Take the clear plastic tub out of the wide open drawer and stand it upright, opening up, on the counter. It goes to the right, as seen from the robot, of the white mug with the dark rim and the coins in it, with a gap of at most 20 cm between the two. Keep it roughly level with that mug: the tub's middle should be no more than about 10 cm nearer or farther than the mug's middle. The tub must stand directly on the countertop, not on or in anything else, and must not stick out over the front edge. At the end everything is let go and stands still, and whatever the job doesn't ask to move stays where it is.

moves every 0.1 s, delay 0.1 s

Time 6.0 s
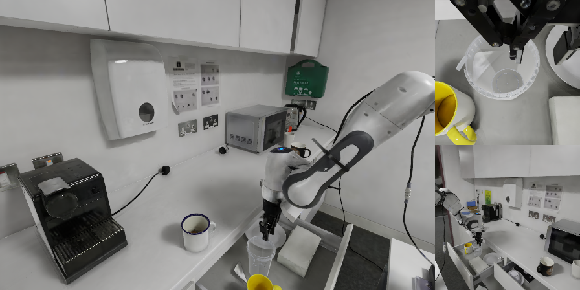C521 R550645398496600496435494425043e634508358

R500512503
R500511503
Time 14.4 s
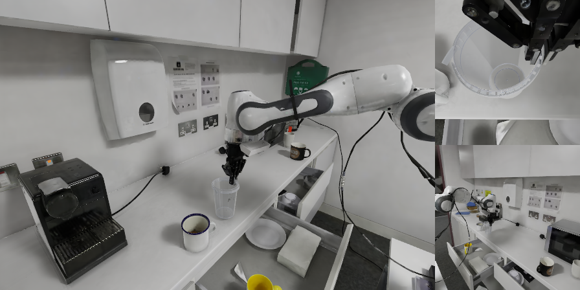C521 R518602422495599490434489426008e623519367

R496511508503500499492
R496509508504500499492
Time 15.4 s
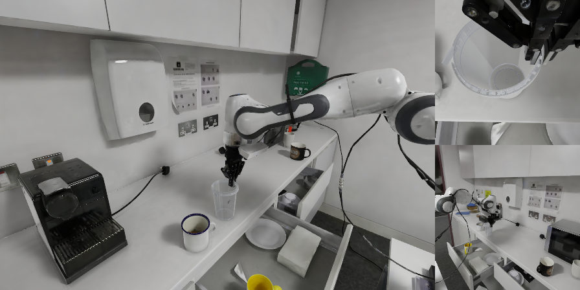C521 R517605423496600492435492425008e622521368

R499502501
hold
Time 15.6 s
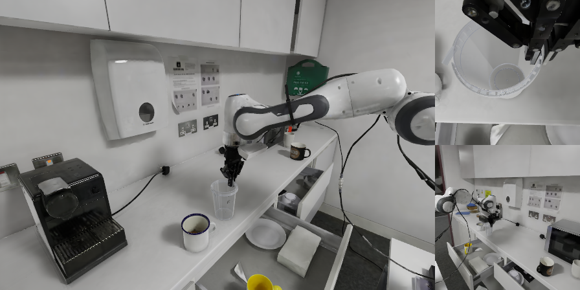C521 R516605423496600493435492424008e621521368

R501502501
R501502500
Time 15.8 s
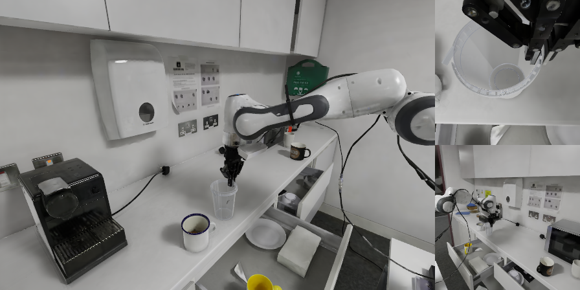C521 R516605424496600493435492425008e621521368

R501502500
R501502500
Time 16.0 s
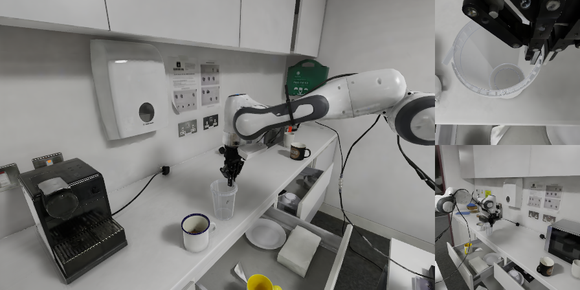C521 R516605424496600493434492425008e621521368

R501502500
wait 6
R501501500500500500527
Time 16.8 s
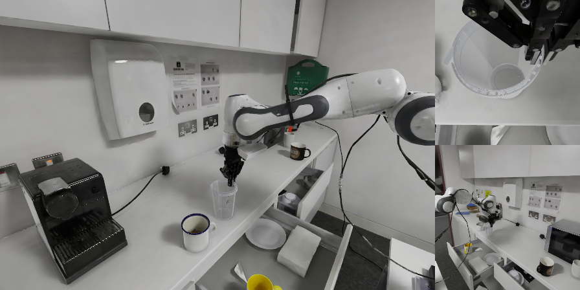C521 R516605424496600493434492425008e621521368

R501501500500500500527
R501501500500500500526
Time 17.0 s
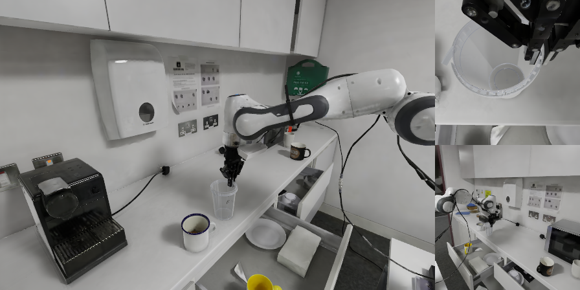C521 R516605424497600493434493425014e621522368

R500497499499500501517
R500493498499500501508
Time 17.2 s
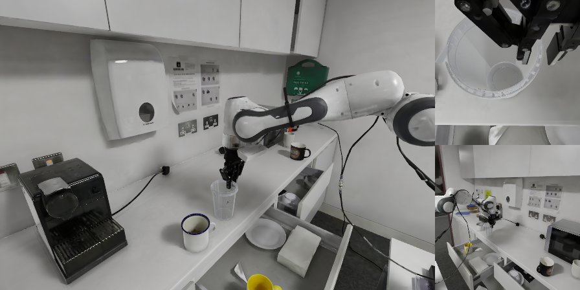C521 R516607424497600493434493425032e621522368

R500492498
R500492498
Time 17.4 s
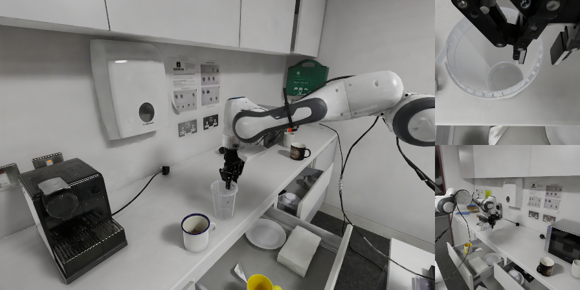C521 R516607424497600493434493425036e621522368

R500492498
R501494498
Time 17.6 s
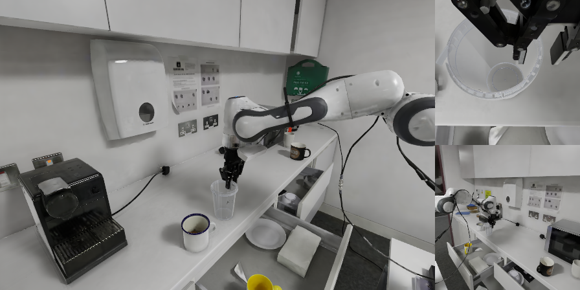C521 R516606424497600493434493425036e621522368

R501497497
R501499497
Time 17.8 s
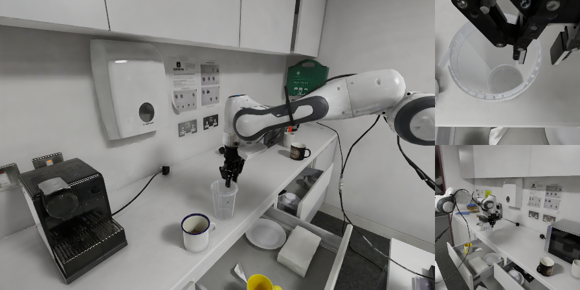C521 R516605425496600494434493425036e621521368

R501501496
R501489496499499500540
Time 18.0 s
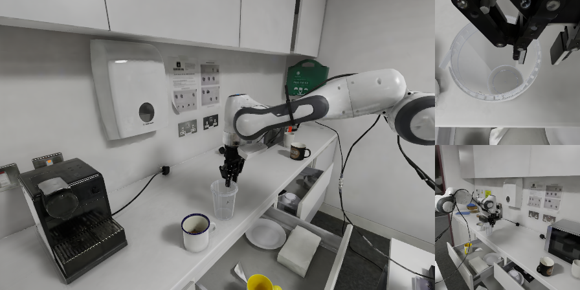C521 R516605424496600494434492425036e621521368

R502476497499499500540
R501456498499499500540
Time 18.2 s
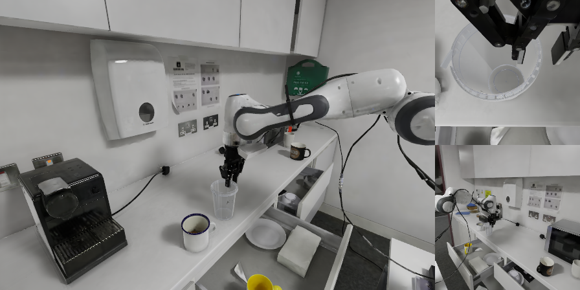C521 R516605424496600493434492426039e621521368

R501441499499499500540
R500438500500499500532
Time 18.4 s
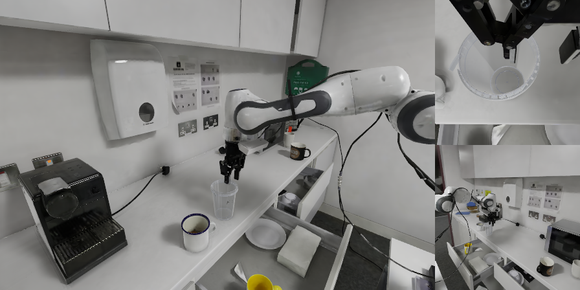C521 R517598424496600493434492425060e622520367

R499442500500500500523
R497463501500500500515
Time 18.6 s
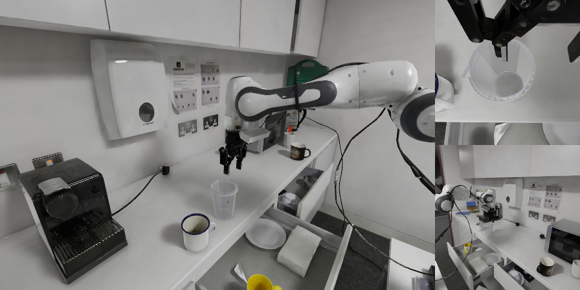C521 R517588423496600493434492425078e623519367

R496483501500500500506
R496498502
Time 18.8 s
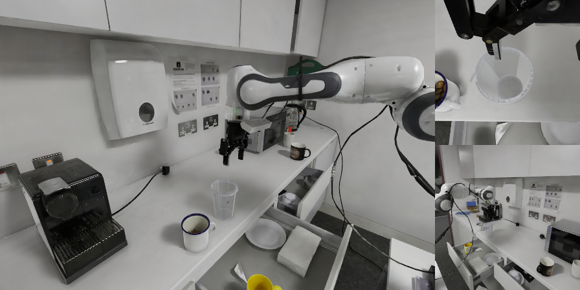C521 R517581423495600493434492425088e623519366

R496504501
R496504501
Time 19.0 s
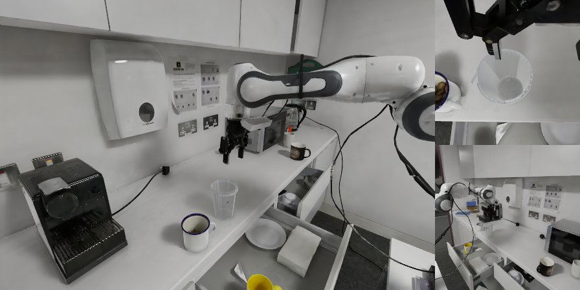C521 R517580423495600493435492425088e623519366

R496504501
R496503502
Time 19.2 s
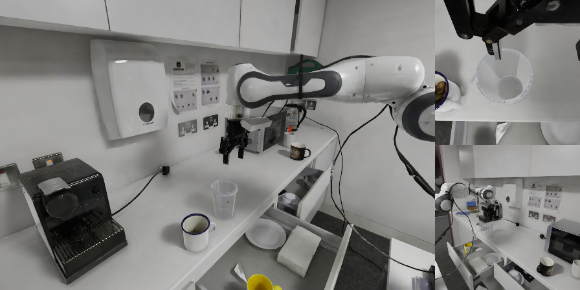C521 R517580423496600493435492425088e623519366

R496502502
R497500501
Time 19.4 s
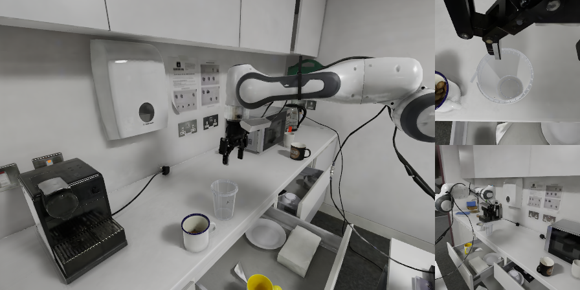C521 R517581423496600493435492425088e623520367

R498499501
hold
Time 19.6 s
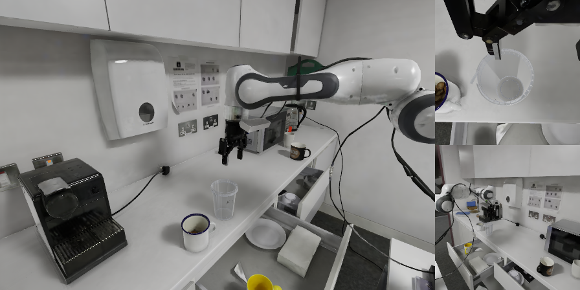C521 R517581424496600493434492425088e622520367

hold
hold
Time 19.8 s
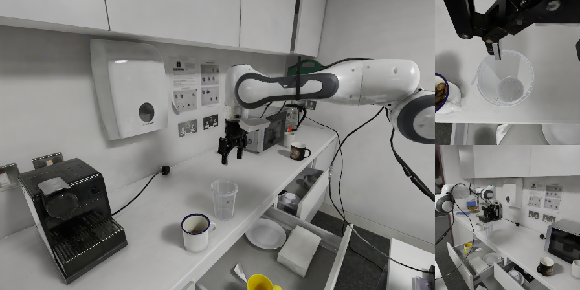C521 R516581424496600493434492425088e622520367

hold
hold
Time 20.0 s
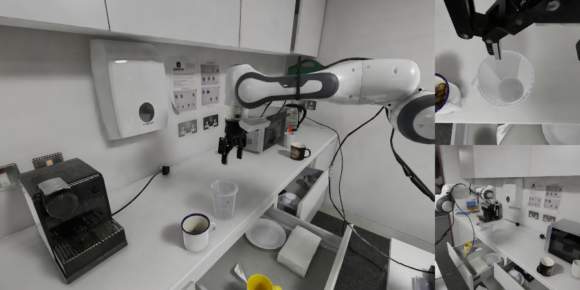C521 R516581424496600493434491425088e622520367

hold
hold
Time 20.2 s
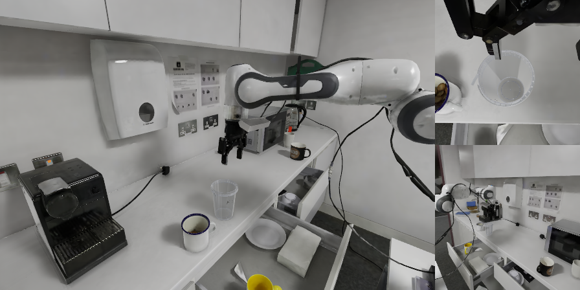C521 R516581424496600493434491425088e622520367

hold
hold
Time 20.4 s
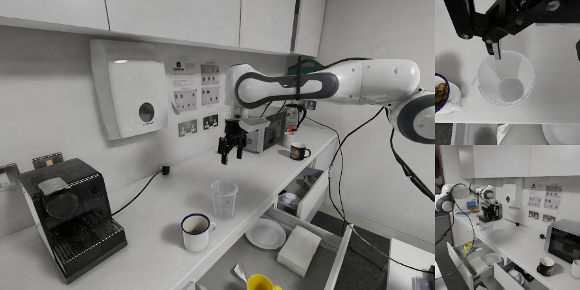C521 R516581424496600493434491425088e622520367

hold
hold
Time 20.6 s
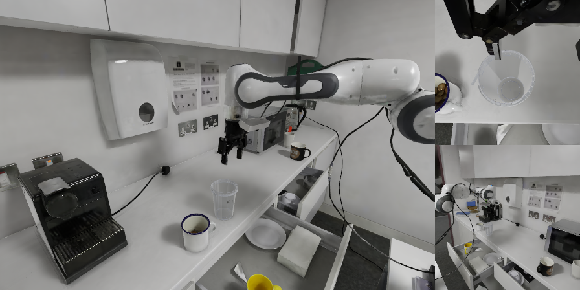C521 R516581424496600493434491425088e622520367

hold
hold
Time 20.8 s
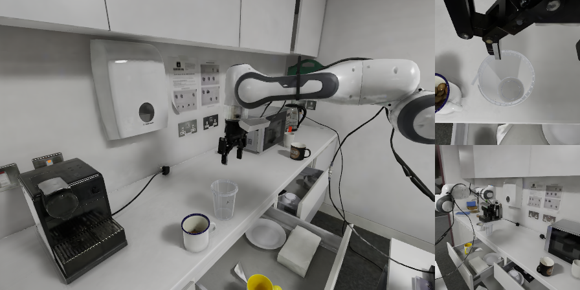C521 R516581424496600493434491425088e622520367

hold
hold
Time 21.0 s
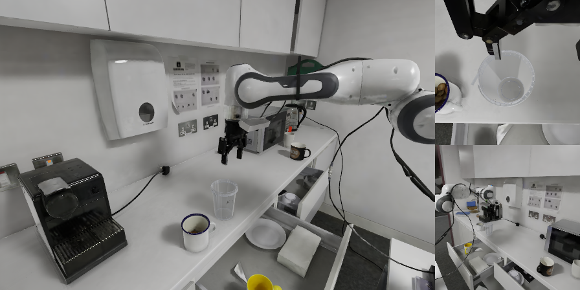C521 R516581424496600493434491425088e622520367

done
